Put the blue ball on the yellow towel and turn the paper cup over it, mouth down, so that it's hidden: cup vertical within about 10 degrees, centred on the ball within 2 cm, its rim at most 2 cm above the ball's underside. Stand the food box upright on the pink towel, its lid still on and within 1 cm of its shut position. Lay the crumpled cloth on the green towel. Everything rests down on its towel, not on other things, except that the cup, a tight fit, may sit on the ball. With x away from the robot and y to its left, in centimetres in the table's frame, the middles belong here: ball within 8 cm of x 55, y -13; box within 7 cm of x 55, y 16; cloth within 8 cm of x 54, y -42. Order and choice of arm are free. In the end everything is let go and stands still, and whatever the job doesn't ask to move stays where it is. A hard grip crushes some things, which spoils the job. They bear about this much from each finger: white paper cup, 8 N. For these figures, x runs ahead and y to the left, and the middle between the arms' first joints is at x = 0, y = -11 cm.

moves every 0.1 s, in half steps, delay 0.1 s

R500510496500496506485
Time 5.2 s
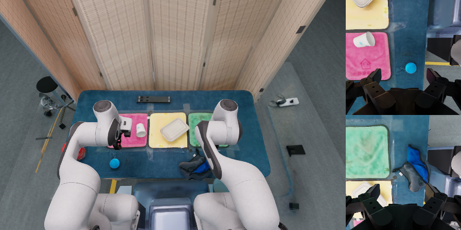C558 R557737363498600501501501400085e560652245 L435737360500600501501501400085e434653241

R501522490501492512485
R499540484503486524489
R499548480502482528500
R497550478502480532500
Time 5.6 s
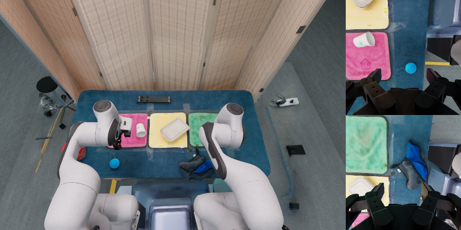C558 R557742361487599500508501400070e562652244 L435737360500600501501501400085e434653241

R499550480502480530500
R497550480502480532500
R499552480502480530500
R499552482502480532500
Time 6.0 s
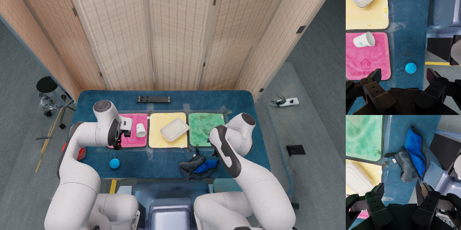C558 R557753356465594498522506403070e569652245 L435737360500600501501501400085e434653241

R499552482502480530500
R499552482502480532500
R501550482502480530500
R501550480502480532500
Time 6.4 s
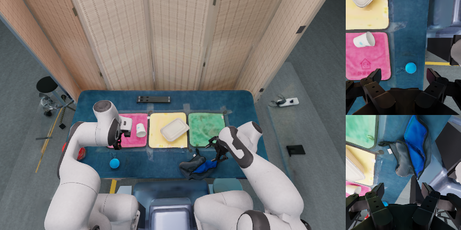C558 R557763351446584492534513407070e574650254 L435737360500600501501501400085e434653241

R501550480500480530500
R501544484500480528500
R503538490501484524500
R502528494501488520500
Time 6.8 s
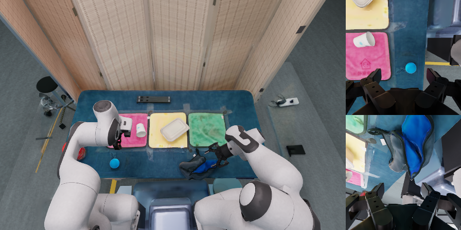C558 R557773346432571484543522413070e577647270 L435737360500600501501501400085e434653241

R502516496501494510500
R500512496502494508500
R498512496501494510500
R502518494499494510500
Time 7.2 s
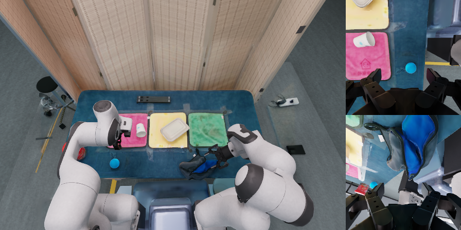C558 R557777345427565481546527415070e576646281 L435737360500600501501501400085e434653241

R502518498500494508500
R498510498502494508500
R502510496501496510500
R502514496500496508500
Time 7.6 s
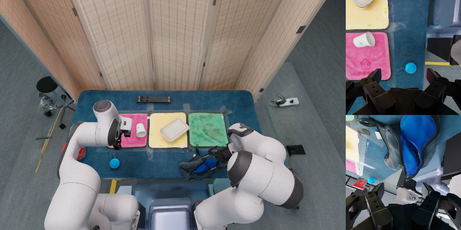C558 R557780343424561478548530417070e572646292 L435737360500600501501501400085e434653241

R500508500
R500504502
R500496504
hold
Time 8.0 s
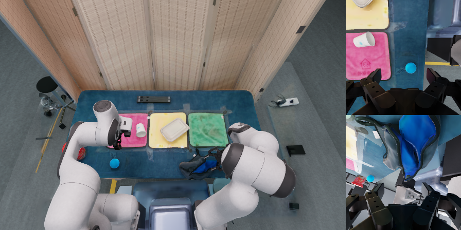C558 R557781343422558476548531418070e569647298 L435737360500600501501501400085e434653241

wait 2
R490508493
R481516487500498500500
R463532478500494500500
R451544473500494500500
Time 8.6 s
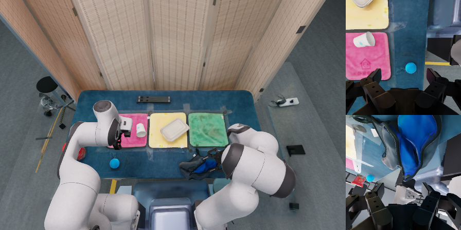C558 R555783341422558476549531418070e568647299 L435737360500600501501501400085e434653241

R451548473500494498500
R459542476
R469530484502498500500
R477526487
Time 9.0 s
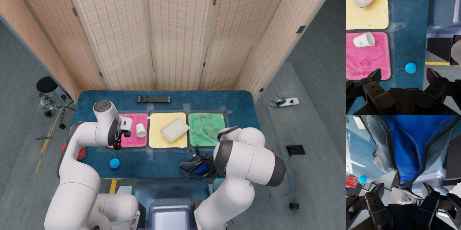C558 R546791336423558473552531420070e563648304 L435737360500600501501501400085e434653241

R483526491
R484522493
R486516495
R490516493
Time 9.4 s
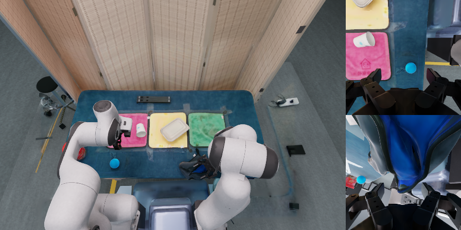C558 R542794334423558473552531420070e560650309 L435737360500600501501501400085e434653241

R490514495500498498500
R490516495
R490514497
R494510498500500500465
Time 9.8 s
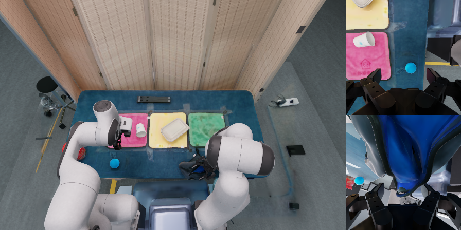C558 R540797333424558472552531421070e558650311 L435737360500600501501501400085e434653241

R498506498500500500465
R498504500502500500460
R498504498502498500467
R498504498500498500460
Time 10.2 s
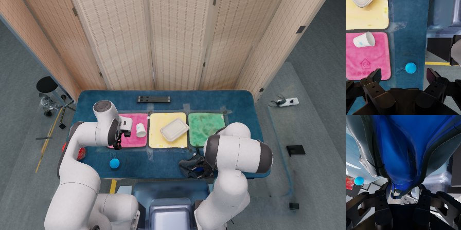C558 R539797333423558472552531421042e557651312 L435737360500600501501501400085e434653241

R498504498500500498463
R502506498500500498472
R502506500500500498478
R502506500500500498479
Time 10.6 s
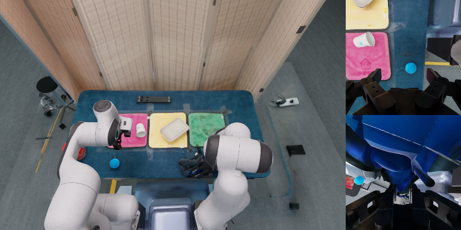C558 R539797333423558472552532421020e557651312 L435737360500600501501501400085e434653241

R502506500500500498480
R502504500500500498480
hold
hold
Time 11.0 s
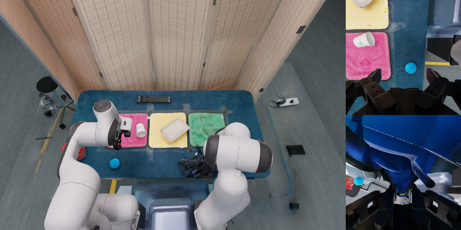C558 R539798333423558472553531421020e557651312 L435737360500600501501501400085e434653241

R504486506
R507472512
R513444525
R514426529500500502482
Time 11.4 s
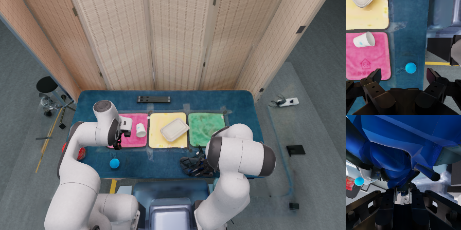C558 R540795335424559472553531421018e560649308 L435737360500600501501501400085e434653241

R514416531500500502482
R516418529498500502482
R514422527
R516424527
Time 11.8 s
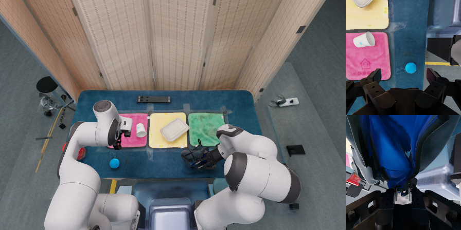C558 R543780342424559473552531421018e571646290 L435737360500600501501501400085e434653241

R513438521
R509450513
R504476502
R500490498
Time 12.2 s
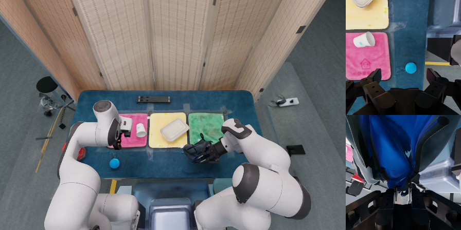C558 R545769347424559473552531421018e575646282 L435737360500600501501501400085e434653241

R500498494
R500498494
R502496496
R502496496
R500496496
hold
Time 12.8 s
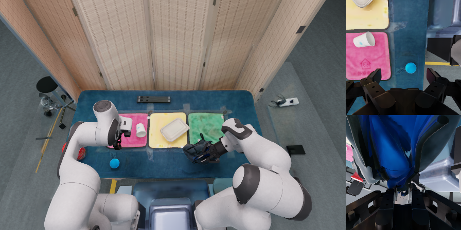C558 R545769346424559472553531421018e575646281 L435737360500600501501501400085e434653241

hold
hold
hold
hold
R511498525500496500490
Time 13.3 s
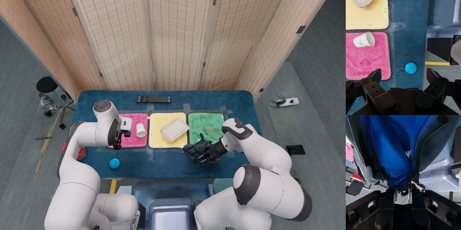C558 R545768346424558472553531421018e574646282 L435737360500600501501501400085e434653241

R519498547500492500490
R526498570500488502490
R524500572500488502490
R526498566500490502490
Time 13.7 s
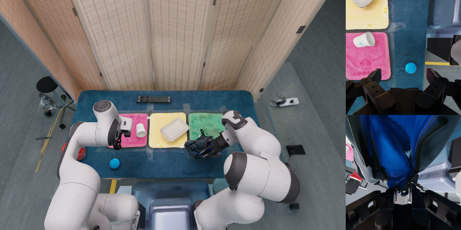C558 R549768355426559468557531424018e569646294 L435737360500600501501501400085e434653241

R528494566500490502490
R526494568500490502490
R528498572500490500490
R515498545500494500490
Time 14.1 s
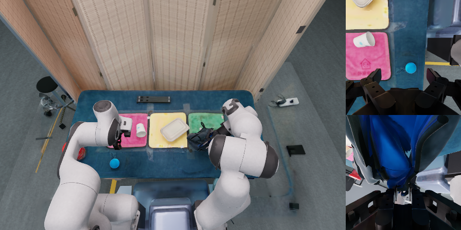C558 R555767368428558462563531428018e560651311 L435737360500600501501501400085e434653241

R517496545500494502490
R521496553502492502490
R530498576500488500490
R515502549500492500490
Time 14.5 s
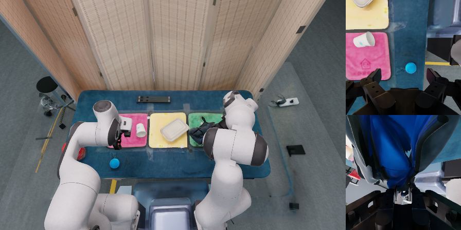C558 R559766378430559459566531432018e557656322 L435737360500600501501501400085e434653241

R513498545500492502490
R521494551502492502483
R530496574500488500487
R515504549498492500493
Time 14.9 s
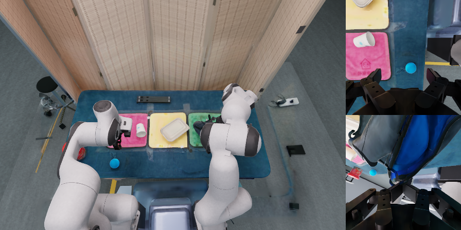C558 R563765389433559455571531436004e557663331 L435737360500600501501501400085e434653241

R513506545500492502500
R521504555502492502500
R500500500500500500500
R500500500500500500500
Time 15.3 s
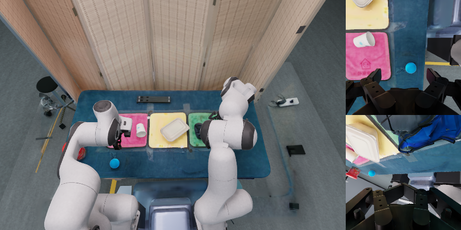C558 R567766398435559451574531440000e558670339 L435737360500600501501501400085e434653241

R494498492
R509496523
R500506504
R498508500
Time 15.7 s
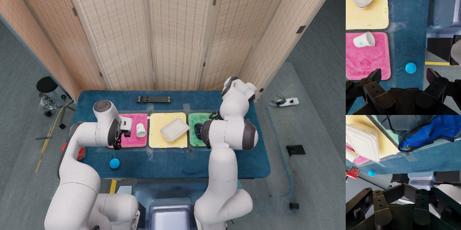C558 R567765397435559451574531440000e559670339 L435737360500600501501501400085e434653241

R498502504
R498502504
hold
hold
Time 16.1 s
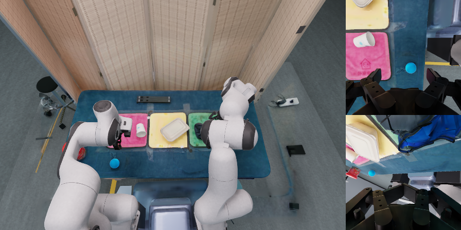C558 R567765398435559451574531440000e559670339 L435737360500600501501501400085e434653241

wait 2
R500506500500508496540
R498512500502516494540
R496518498505526490540
R492520496505532486540
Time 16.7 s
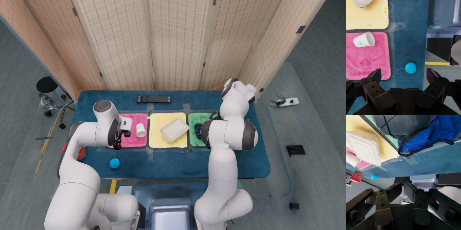C558 R567767398434561457570530435017e558668337 L435737360500600501501501400085e434653241

R492522498507534484540
R490524495507534486531
R494526496505536486522
R494526496505536486513
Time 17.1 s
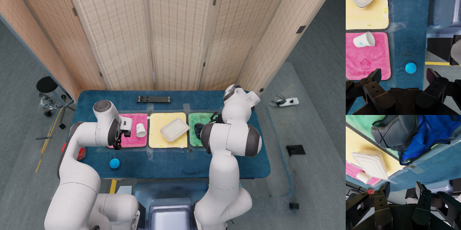C558 R566772398432570476555526420053e557661329 L435737360500600501501501400085e434653241

R494524498507534484500
R492524498507534484500
R494522498505532486500
R494520496505528488500
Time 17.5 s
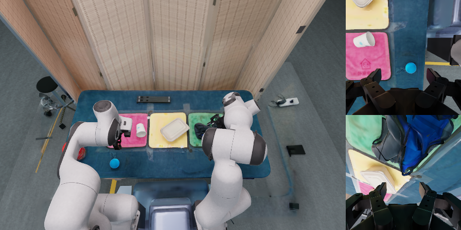C558 R566778398437578496536524410061e556655320 L435737360500600501501501400085e434653241

R494514498503522490500
R494512498502520492500
R496512498502520492500
R498514498504520492500
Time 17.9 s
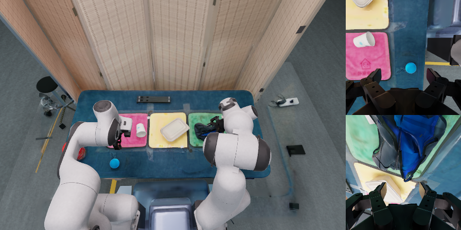C558 R565781398443582507523524406061e557652314 L435737360500600501501501400085e434653241

R494512496504516494500
R496504498502508498500
hold
hold
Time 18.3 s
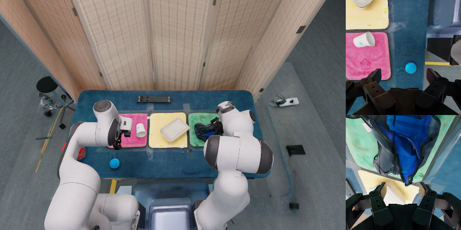C558 R565783398447584514515525404061e557651312 L435737360500600501501501400085e434653241

hold
hold
hold
hold
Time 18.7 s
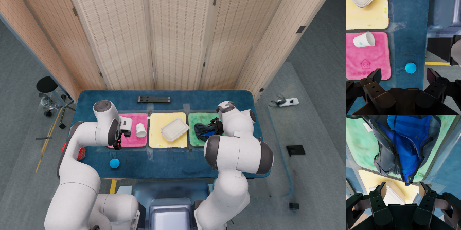C558 R565783398447583514515525404061e557651312 L435737360500600501501501400085e434653241

hold
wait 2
R492514500
R486526497
R480546497
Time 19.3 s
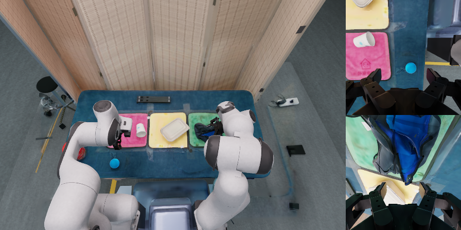C558 R564784398446583513515525404061e557651312 L435737360500600501501501400085e434653241

R480552499
R482546501
R486534503
R490526505
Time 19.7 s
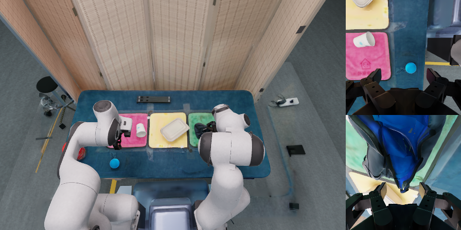C558 R560793396446583513515525404061e553654318 L435737360500600501501501400085e434653241

R492524506
R494522506
R496518506
R496516506502500498500
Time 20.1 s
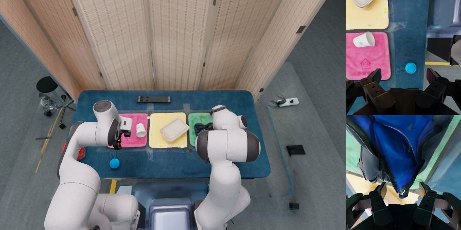C558 R558797397446583513515525404061e551656321 L435737360500600501501501400085e434653241

R496516504
R496516504
R498510504502502500474
R500506506502502500474
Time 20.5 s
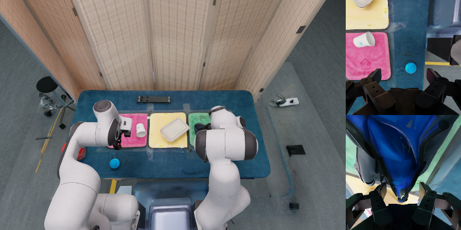C558 R557799397447584513515525404060e550657323 L435737360500600501501501400085e434653241

R500504504502500498466
R500506502500500498475
R500506502500500498461
R500506500500500500470
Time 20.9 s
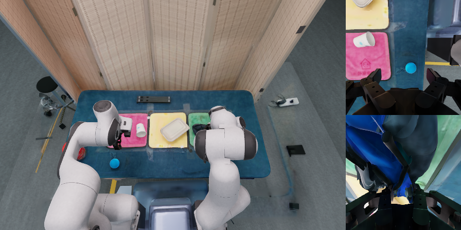C558 R557799397447583514515526404030e550657323 L435737360500600501501501400085e434653241

R500508500500500500471
R500508500500500500471
R500508498
R500508498
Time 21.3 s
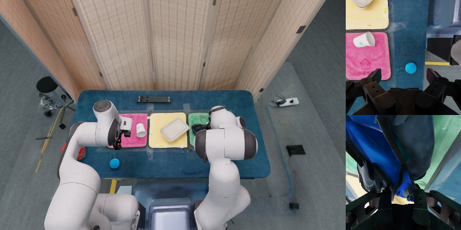C558 R557799398447583515514526405029e550657323 L435737360500600501501501400085e434653241

R500508498
R500508498
R500508498
R500508498
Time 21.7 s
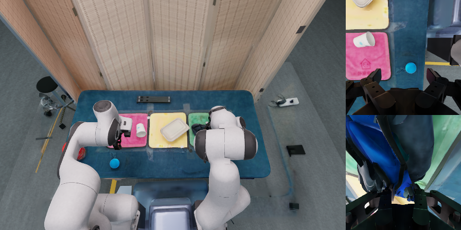C558 R557799398447583515514526405028e550657323 L435737360500600501501501400085e434653241

R500508498
R502496502
R502482504
R503460510
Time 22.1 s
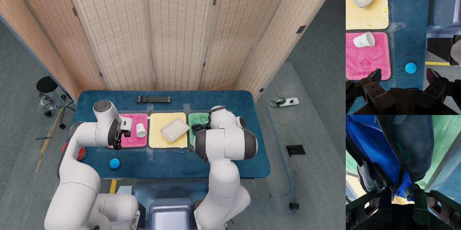C558 R557799398447583514515526404028e550657322 L435737360500600501501501400085e434653241

R503442514
R503434516
R503436514
R503440514
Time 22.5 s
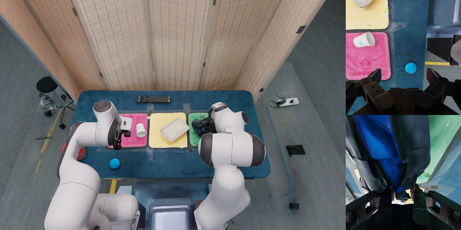C558 R557788401447583515515526405027e554653316 L435737360500600501501501400085e434653241

R503440514
R503454510
R502464508
R502484504
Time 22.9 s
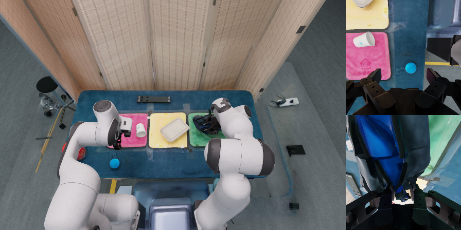C558 R558777403447583515515526405027e558650309 L435737360500600501501501400085e434653241

R500492502
hold
hold
hold
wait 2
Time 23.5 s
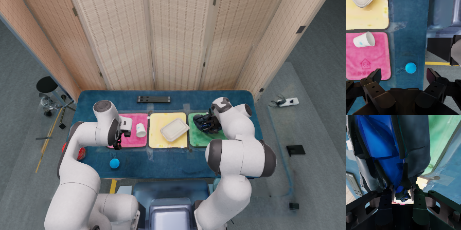C558 R558776404447584514515526404027e558649308 L435737360500600501501501400085e434653241

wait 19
R500514504
R498526506
R497546512
R495558516
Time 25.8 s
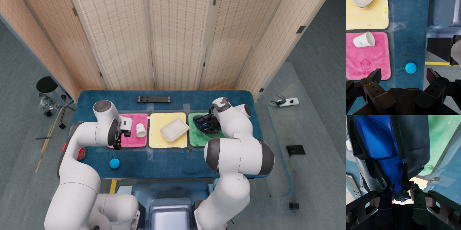C558 R558779404447584514515525404027e556650311 L435737360500600501501501400085e434653241

R497558518
R497550516
R497538514
R498522508
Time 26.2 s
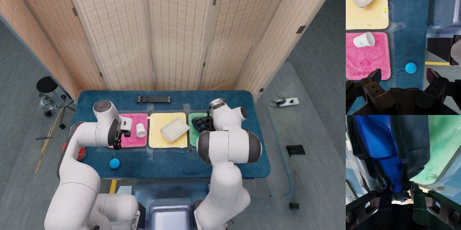C558 R557789406447584514515525404027e552655320 L435737360500600501501501400085e434653241

R500520506
R500518508
R500524508
R498522506
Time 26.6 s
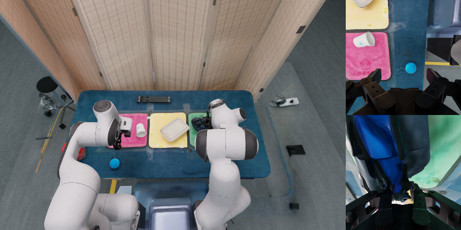C558 R557793407447584514515525404027e550657323 L435737360500600501501501400085e434653241

R498518506
R500516506
R502518506
R500518504
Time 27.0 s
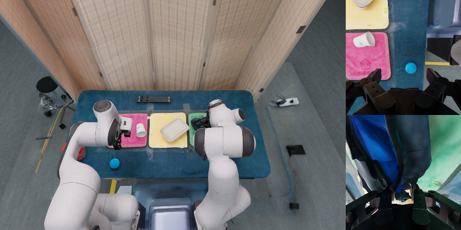C558 R556796408447584514515525404027e549659326 L435737360500600501501501400085e434653241

R500512502
R500508500
R500506500
R500506500
